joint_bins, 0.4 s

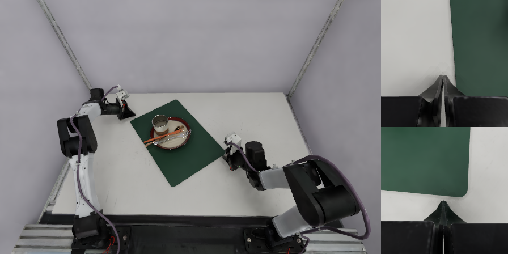R joints 15 88 20 39 -23 -13, 320 -160 34, 68 58 -45, 65 -76 1, 0. L joints 12 149 121 -25 59 46, 592 304 26, 48 -77 -42, -84 -54 5, 0. Camera -114 -34 796, 62 3 -78, 2 -100 -2

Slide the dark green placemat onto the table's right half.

128 142 126 144 128 128 0 128 131 125 134 128 128 0
